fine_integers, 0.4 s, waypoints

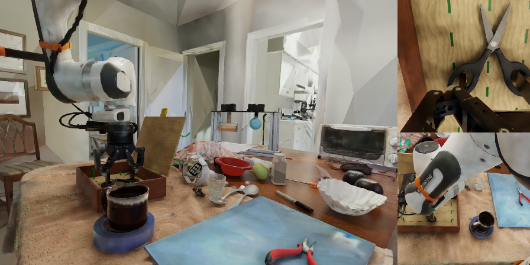R 397 179 33, -4 -5 -100, 99 -10 -3, 61. Camera 166 -401 233, 68 73 -9, 74 -68 3
39691,17880,3320,23124,21011,-1009,6109

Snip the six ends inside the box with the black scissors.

39946,20084,4059,22151,22104,-411,6115
